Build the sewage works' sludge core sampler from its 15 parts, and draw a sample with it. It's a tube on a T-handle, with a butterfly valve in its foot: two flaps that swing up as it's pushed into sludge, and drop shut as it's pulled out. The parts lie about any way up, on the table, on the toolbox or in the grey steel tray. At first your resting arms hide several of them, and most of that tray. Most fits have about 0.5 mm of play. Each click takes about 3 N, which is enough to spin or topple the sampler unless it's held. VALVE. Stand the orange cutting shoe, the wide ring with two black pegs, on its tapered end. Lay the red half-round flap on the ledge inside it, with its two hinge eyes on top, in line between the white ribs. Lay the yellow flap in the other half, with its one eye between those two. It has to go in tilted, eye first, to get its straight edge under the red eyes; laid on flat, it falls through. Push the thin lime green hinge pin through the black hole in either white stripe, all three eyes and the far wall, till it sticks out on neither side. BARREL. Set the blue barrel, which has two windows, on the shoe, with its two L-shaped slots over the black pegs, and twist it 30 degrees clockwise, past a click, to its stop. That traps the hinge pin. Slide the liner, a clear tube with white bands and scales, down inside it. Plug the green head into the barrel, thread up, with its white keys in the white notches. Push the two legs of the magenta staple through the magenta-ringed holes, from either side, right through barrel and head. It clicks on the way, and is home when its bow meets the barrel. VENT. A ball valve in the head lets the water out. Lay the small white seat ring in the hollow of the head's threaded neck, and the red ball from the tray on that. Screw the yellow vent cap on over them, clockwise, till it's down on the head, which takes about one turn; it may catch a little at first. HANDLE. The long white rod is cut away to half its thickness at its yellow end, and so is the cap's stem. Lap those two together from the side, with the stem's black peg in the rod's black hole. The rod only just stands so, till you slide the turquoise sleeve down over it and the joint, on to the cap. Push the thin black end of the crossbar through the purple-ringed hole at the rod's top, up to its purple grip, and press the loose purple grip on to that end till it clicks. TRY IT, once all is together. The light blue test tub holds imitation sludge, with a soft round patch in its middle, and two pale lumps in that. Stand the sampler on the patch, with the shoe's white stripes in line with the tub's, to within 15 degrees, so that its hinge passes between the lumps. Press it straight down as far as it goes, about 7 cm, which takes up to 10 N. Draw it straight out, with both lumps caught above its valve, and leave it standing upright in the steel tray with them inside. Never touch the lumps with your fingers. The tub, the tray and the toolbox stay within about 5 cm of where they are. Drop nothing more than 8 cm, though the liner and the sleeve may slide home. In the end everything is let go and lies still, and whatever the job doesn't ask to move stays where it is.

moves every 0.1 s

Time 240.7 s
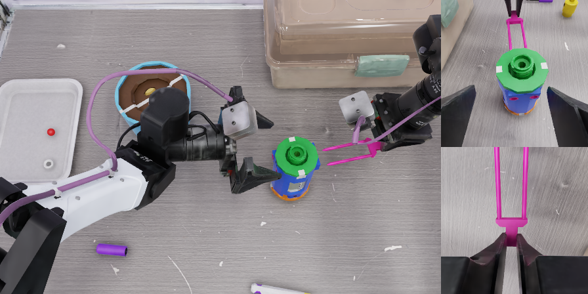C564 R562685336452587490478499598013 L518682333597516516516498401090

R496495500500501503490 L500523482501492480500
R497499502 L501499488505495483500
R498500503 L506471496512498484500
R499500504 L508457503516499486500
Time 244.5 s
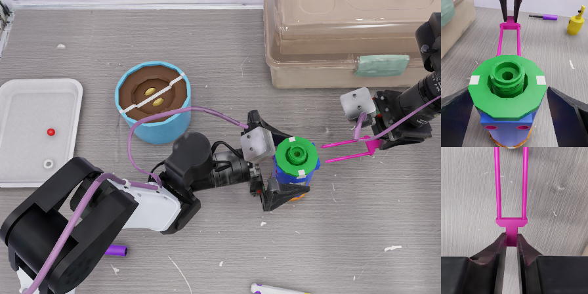C564 R561684337450586491479498598014 L529687332598501522522497402090

hold
L500499501500500499469
L500499501500500499469
L500499501500500499477
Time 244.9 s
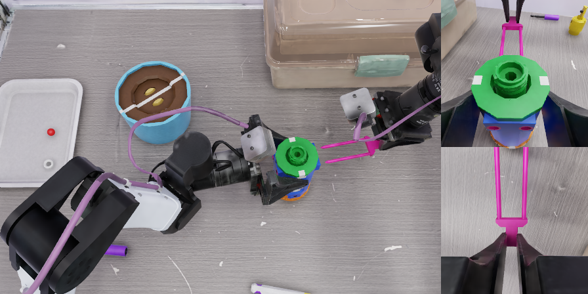C564 R561684337450586491479498598014 L529687332597501523523497403070

L499499500500501499489
L500499500500501499489
L500499499500501499489
L501499498
hold
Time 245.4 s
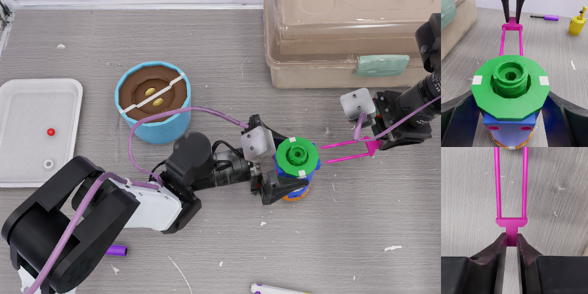C564 R561684337450586491479498598014 L530687332597501523523497403070

hold
hold
R497500500
R494500500501501500490
R492499499
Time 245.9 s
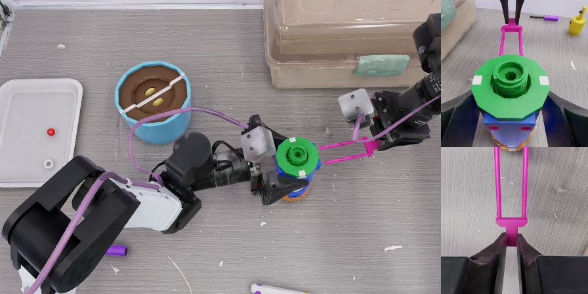C564 R560685336450586490479499598014 L530687332597501522522497403070

R492498497
R495495499
R498494500
R499492501
